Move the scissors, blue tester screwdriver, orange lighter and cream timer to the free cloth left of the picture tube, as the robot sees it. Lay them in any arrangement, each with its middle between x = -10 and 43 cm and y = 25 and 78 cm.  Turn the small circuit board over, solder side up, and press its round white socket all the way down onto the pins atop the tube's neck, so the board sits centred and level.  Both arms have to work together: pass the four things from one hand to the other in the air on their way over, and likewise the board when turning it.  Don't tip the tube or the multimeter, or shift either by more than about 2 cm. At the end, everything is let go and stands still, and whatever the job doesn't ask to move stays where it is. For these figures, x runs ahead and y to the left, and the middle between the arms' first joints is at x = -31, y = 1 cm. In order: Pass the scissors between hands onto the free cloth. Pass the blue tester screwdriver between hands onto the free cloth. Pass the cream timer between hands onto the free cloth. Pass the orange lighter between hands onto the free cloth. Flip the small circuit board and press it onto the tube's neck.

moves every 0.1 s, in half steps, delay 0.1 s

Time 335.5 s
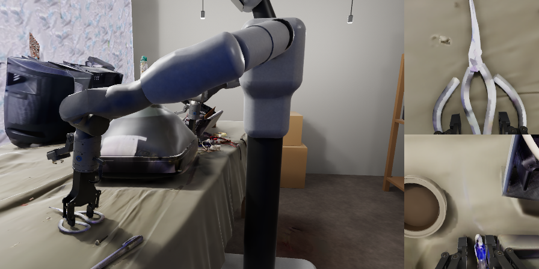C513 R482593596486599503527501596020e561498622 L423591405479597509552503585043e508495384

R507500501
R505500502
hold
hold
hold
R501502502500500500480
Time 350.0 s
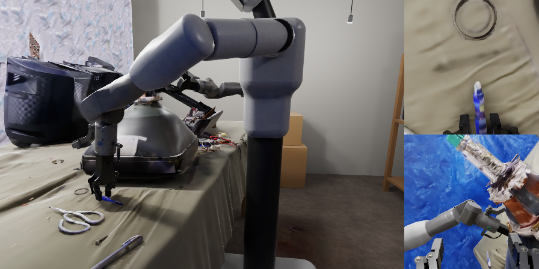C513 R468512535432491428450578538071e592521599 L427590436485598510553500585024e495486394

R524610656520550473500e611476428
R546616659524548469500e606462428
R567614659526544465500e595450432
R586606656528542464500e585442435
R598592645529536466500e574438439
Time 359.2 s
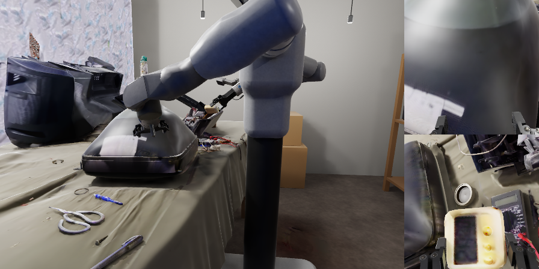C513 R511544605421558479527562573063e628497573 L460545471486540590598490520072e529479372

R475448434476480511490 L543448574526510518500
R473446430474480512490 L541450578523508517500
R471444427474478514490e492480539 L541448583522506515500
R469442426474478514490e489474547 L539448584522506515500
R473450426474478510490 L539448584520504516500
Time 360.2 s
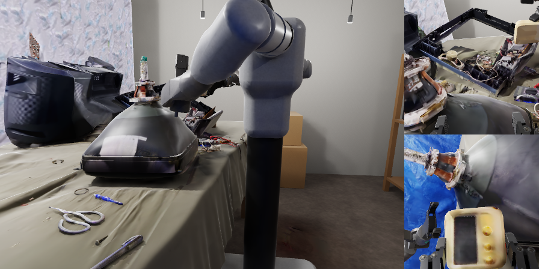C513 R496516570429517432487592537063e619495593 L474518510482500598597516517072e515483378

R470450432472478511490 L533444585519500514500
R468446433473478513490 L534444586519502514500
R468446433473478513490 L535446585519502514500
R470446432471478514490e428498564 L535446584519500514500
R469446430471478514490e417494566 L533446585519500514500
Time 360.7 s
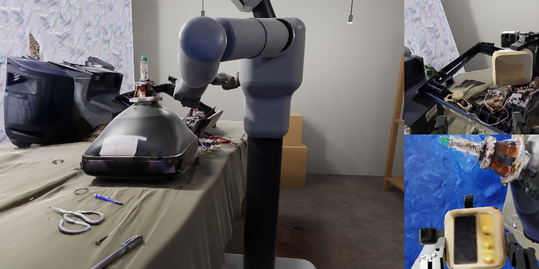C513 R488502553442490419472596508063e607496605 L481504530482482597594527523072e500488389

R481472458485486506490 L522468552512500509500
R495492487496494502490 L510490518
hold
hold
hold
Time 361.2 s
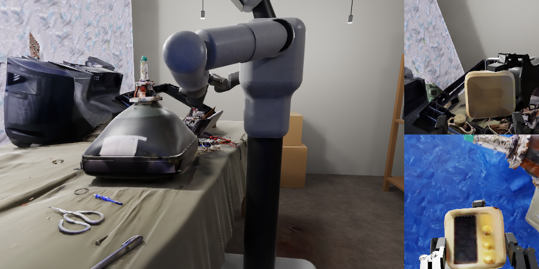C513 R486499548448483417469595500063e599495612 L484500536483476596592530524072e494492397

hold
L502498508
L506496515500502500500
L509496520
L509496520
L508494518500502500500
L508496518
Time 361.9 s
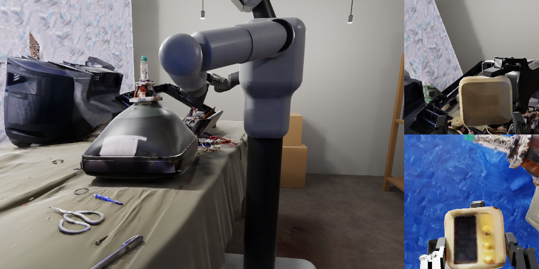C513 R486499548448483416469595500063e599495612 L485499541484476596593530523072e491492400

L508496518500502500500
L508494518
L505496513
L502496512
L499496514
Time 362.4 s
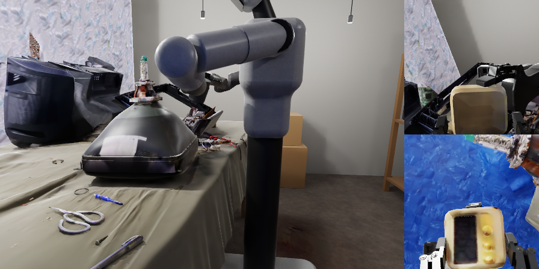C513 R486499548448483416469595500063e599495612 L486498545485476596593530522072e489493403

L498494517
L498496517
L497496515
L499496514
L498494513
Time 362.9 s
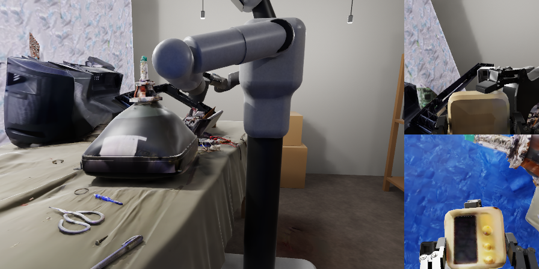C513 R486499548448483416469595500063e599495612 L486498548485476596593529522072e487494407

L499496507
hold
hold
hold
L501500502500502500460
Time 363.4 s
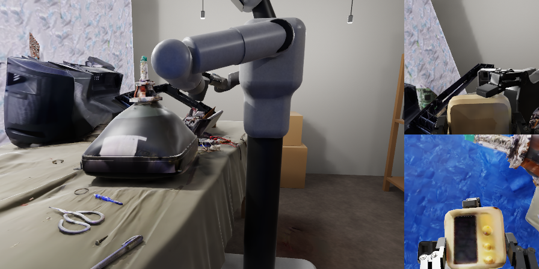C513 R486499548448483416469595500063e599495612 L486497549485476596593529522072e487494408

L501500502500502500460
L500498500500500500460
L500498500500500500460
L500500500500500500460
hold
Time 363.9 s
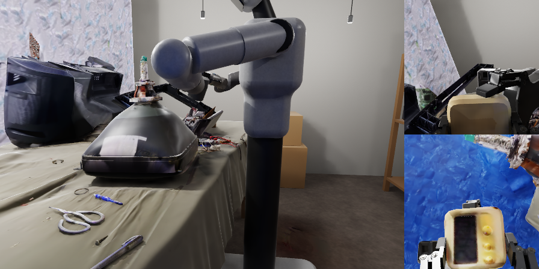C513 R486499548448483417469595500063e599495612 L486497549485476596593530522065e487494408

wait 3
R502500499500500500514
R503502501500500500511
R501502502500500500509
R499500503
hold
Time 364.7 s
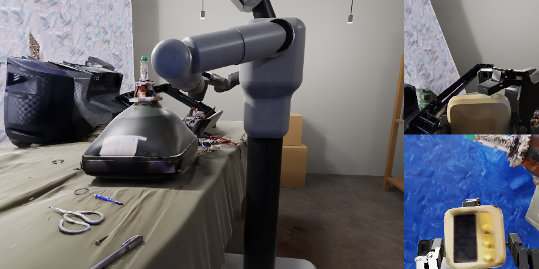C513 R486499548448483416469595500071e599495612 L486497549485476596593530522065e487494407

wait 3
L494498494e505500493
L476492477502494499490e516506475
L447486449504486500490e536514449
L430484422505480504490e556518428
L416488398503476505490e574514414
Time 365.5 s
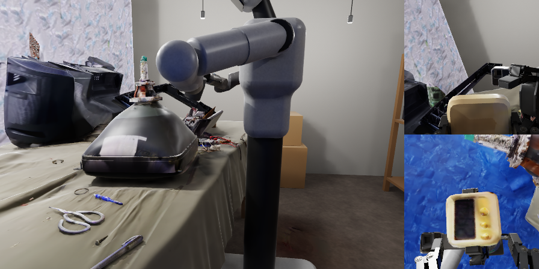C513 R486499548448483416469595500071e599495612 L477495541478474594591530529065e494495398

L415496378499472507490e590506407
L419506364492470511490e607494407
L431516358484472513490e614478412
L446522356478474514490e618460424
L463528365472476515490e612444438
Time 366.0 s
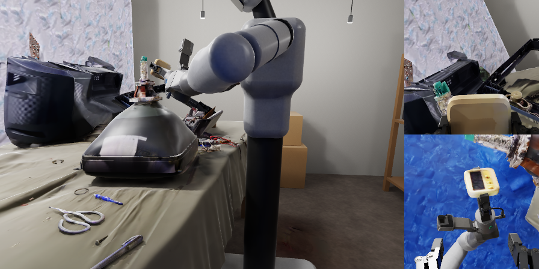C513 R486499548448483416469595500071e599495612 L458497507459479589578543546065e518492378

L480532381467482516490e602434453
L494532401466488512490e587432468
L501528422467492511490e570436482
L504518445474494507490e552450490
L505512468484496504490e529466495
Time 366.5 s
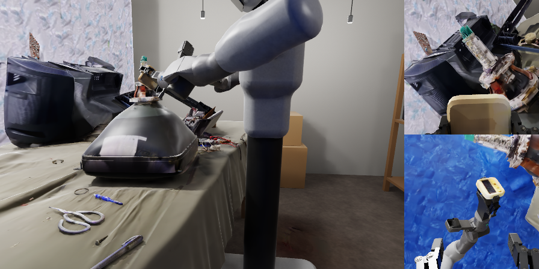C513 R486499548448483416469595500071e599495612 L456504484451498587567563539065e538479370

L505504488494500501490e511484499
L504504498
hold
hold
hold
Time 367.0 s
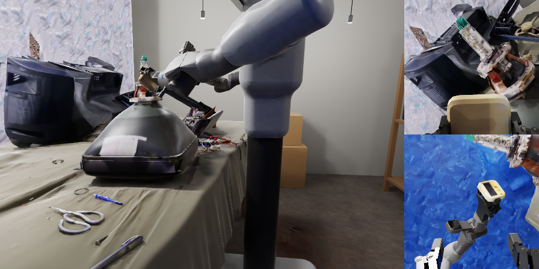C513 R486499548448483416469595500071e599495612 L457505483451500587567564537065e540476369

hold
L493504495499496498490e500500500
L471514484501488493490e496504500
L442530468502476483490e491512500
L419552453502466471490e485518501
L410574440503460464490e479522503
L411598430499456457490e473524505
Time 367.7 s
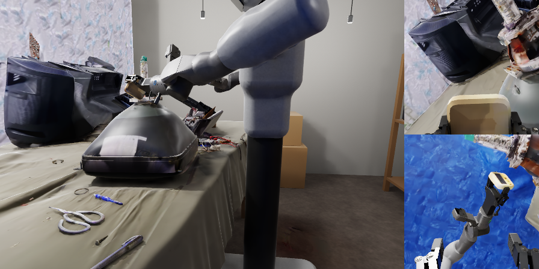C513 R486499548448483416469595500071e599495612 L441515473433510574567550554065e537479370

L423624421497454449490e469524506
L443642422494454444490e464522509
L469656423487458439490e458520511
L498658430483464436490e457518512
L526652435482468434490e456514515
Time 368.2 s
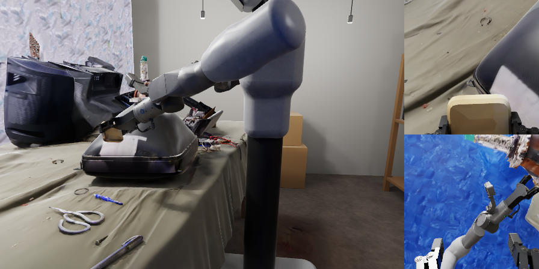C513 R486499548448483416469595500071e599495612 L429553452427555540559521578065e529484372

L552642444480474434490e454510516
L570622453477482437490e455506518
L578598459480490443490e459502518
L580574463481494449490e463500516
L573552467482496455490e467498516
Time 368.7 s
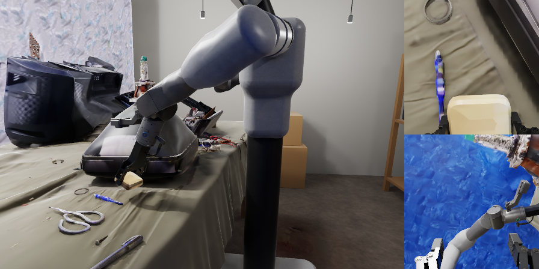C513 R486499548448483416469595500071e599495612 L448583439465592517553504585065e519486376

L563534477484498463490e471496514
L545520482488500474490e477496513
L526510490494502485490e488498507
L511504494496502493490e495500503
hold
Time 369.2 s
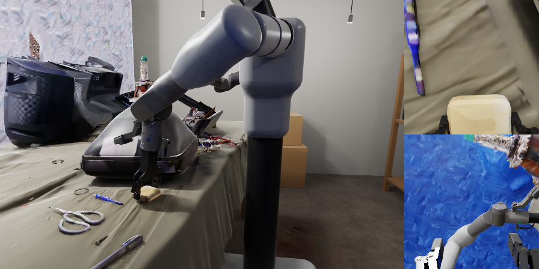C513 R486499548448483416469595500071e599495612 L458588435485598509553500585065e514485378

hold
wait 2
L500508500
L500514500
L500510500
L503508501
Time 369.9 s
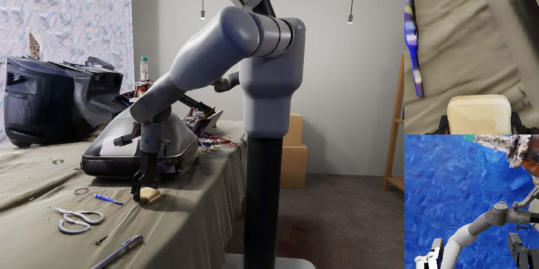C513 R486499548448483416469595500071e599495612 L458589436485598509553500585065e513486379

L503506501
L504508500
L502508499
L502506499
hold
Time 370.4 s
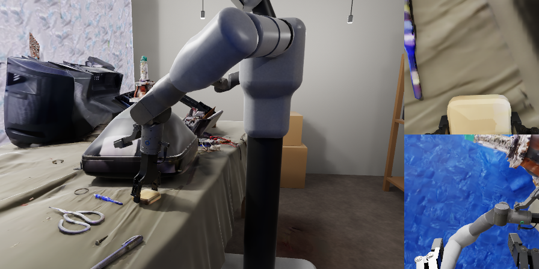C513 R486499548448483416469595500071e599495612 L458590436485598509553501585065e513486379

hold
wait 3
L501498502500500500514
L501496502500500500509
L500496500500500500507
hold
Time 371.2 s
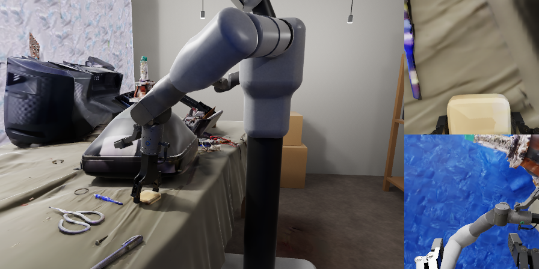C513 R486499548448483416469595500071e599495612 L458590436485599509553500585072e513486379

hold
hold
R501502502500500500468
R502504504500500500468
R502504504500500500478
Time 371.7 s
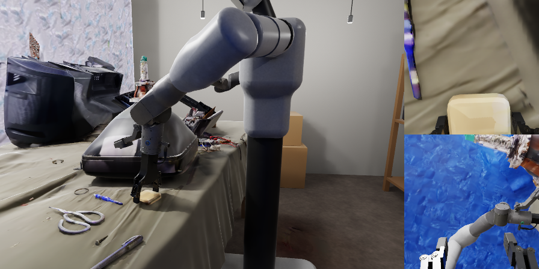C513 R486499548448483417469595500046e599495612 L458590436485599509553500585072e513486379

R503502501500500500494
hold
hold
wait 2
R500502500e500500500
R499506503505502502500e502500499
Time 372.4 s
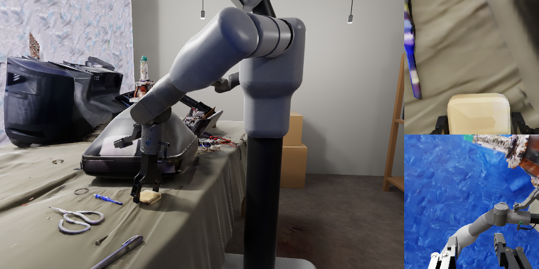C513 R486499549448483417469595500041e600495611 L458590436485598509553500585072e513486379

R496516509509504504500e505502497
R495524516515506506500e506504494
R495532523517508507500e510504492
R493538529522510511500e511504492
R491546534526512511500e514506488
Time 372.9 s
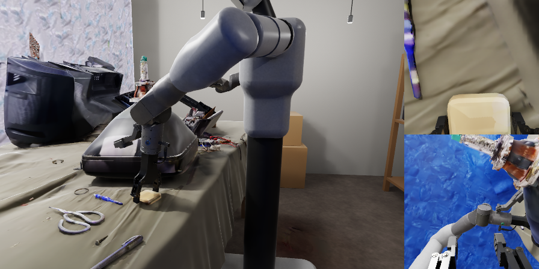C513 R486507552444492417464592515041e602496610 L458590436485598509553500585072e513486379

R493552541528512510500e516506487
R495556546534512511500e517506486
R498562551536512512500e518506483
R503564555538510511500e520506482
R508570560539510508500e520506482
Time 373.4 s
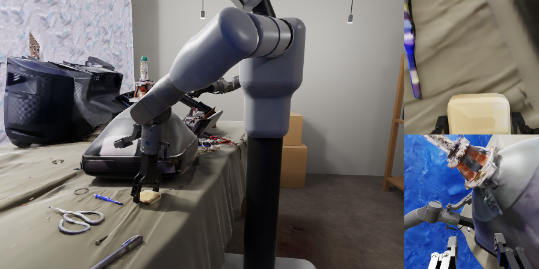C513 R486522563437511423458578546041e606498606 L458590436485598509553500585072e513486379

R512572564542508509500e521506480
R519578567542506506500e521506480
R523578572543506504500e520506478
R531580572545504503500e521506477
R538580573544500501500e520504478
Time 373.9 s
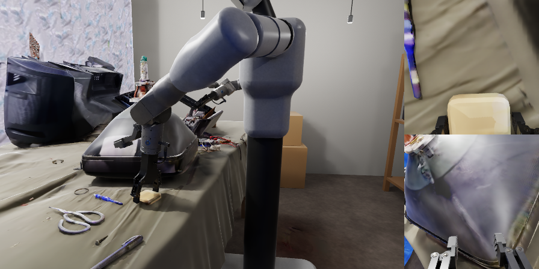C513 R491543580433537436456550575041e610499601 L458590436485598509553500585072e513486379

R545580573544498497500e518504479
R552578574542498493500e519504476
R558576573539498492500e519504476
R562574571538496490500e517504477
R567570568536494487500e515502478
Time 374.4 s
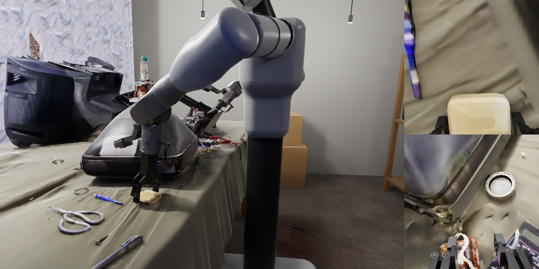C513 R505564598438563453455521587041e615500595 L458590436485598509553500585072e513486379

R570562564533494484500e514502481
R572558561528494485500e513502482
R569552556526494486500e513502482
R566546550524494485500e511502483
R562536542519494485500e510502485
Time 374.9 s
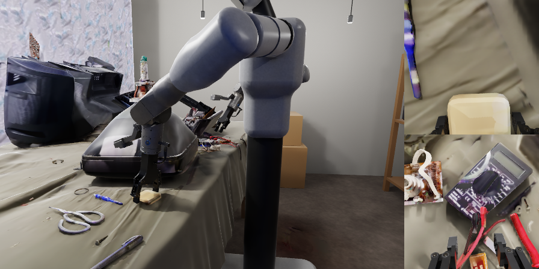C513 R523579613452582468451504587041e618501591 L458590436485598509553500585072e513486379

R554530536516496487500e508500489
R545522528512498489500e506500490
R534516520508498493500e505500493
R518508513505498497500e503500496
R508504507e500500500
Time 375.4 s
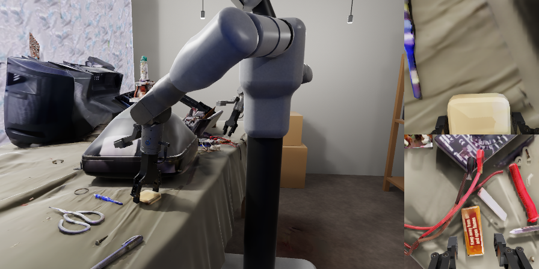C513 R533584619460588475448500586041e620501589 L458590436485598509553500585072e513486379

hold
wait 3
R502506499500496500500
R502512499500494500500
R502516499499494498500
R500514500500494500500e492476527
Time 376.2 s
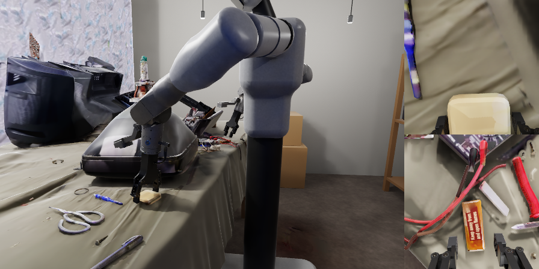C513 R534586619461588474446500584041e619500589 L458590436485598509553500585072e513486379

R500512500500494500500e495472528
R507510501
R502508499
R500508500
R500508500
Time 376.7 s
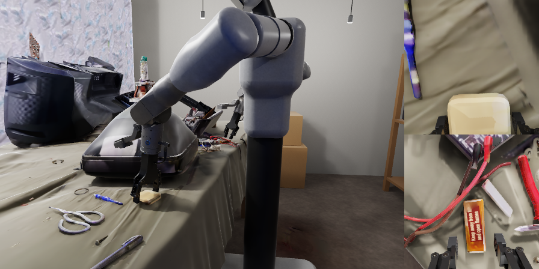C513 R535588619462588473444501583041e618497593 L458590436485598509553500585072e513486379

R498508501e495492512
R496508500e495492512
R500508500
R500506500
R498506501
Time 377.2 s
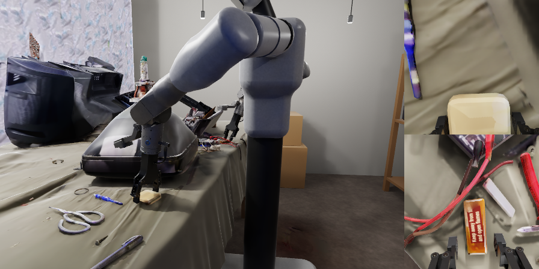C513 R535590619462588473444501583041e618497594 L458590436485598509553500585072e513486379

R498506501
R498508501
R496508502
R496506500
R496506500
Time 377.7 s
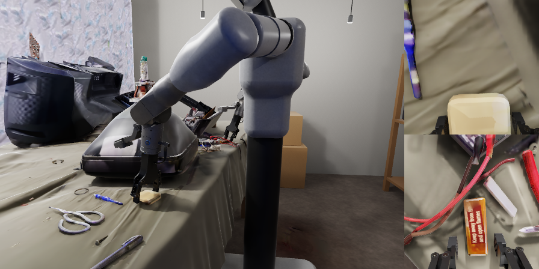C513 R535592619462588473444501583041e618497594 L458590436485598509553500585072e513486379

R498506501
R498504501
hold
hold
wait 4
R500500500500500500460
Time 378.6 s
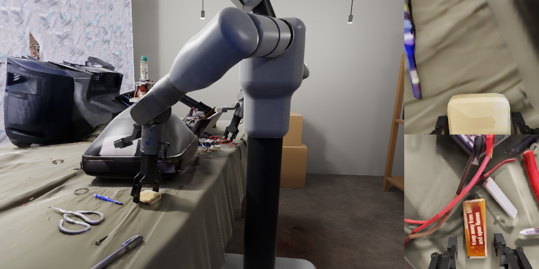C513 R534592619462588473444500583041e617498594 L458590436485598509553500585072e513486379

R500500500500500500460
R500500500500500500472
R500500500500500500479
R500500500500500500479
R500500500500500500479
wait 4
R502476508 L500478500
R506452515 L500454500
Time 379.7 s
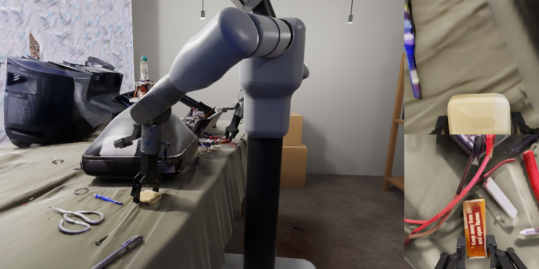C513 R535591620462588473444500583022e618497594 L459589435486599509553500585072e514485378

R501420506498500501490 L501424515509498500500
R497400490494500501490 L509408529517498498500
R485410460483502502490 L515418544527498495500
R476430436474506503490 L522436556535498492500
R470442421471506505490 L527446558535498490500
